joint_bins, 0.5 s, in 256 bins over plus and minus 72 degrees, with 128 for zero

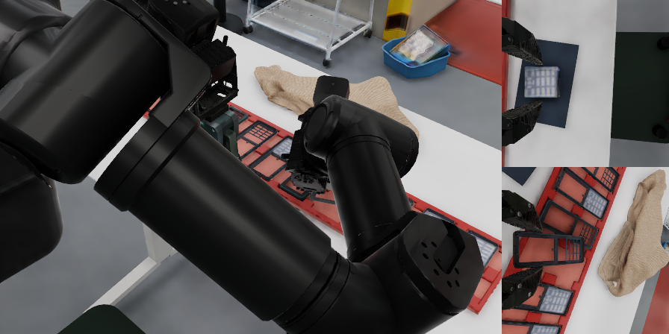R joints -28 -53 44 -116 -83 53 -41, 453 -177 54, 53 17 -83, 39 -92 6, 54. L joints -80 24 -109 -101 -22 -3 -69, 345 2 30, 0 0 -100, -5 100 0, 59. Camera -182 -559 763, 55 49 -67, 67 -75 0

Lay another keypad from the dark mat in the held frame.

108 122 142 129 154 144 181 106 128 128 128 128 128 128 128 160
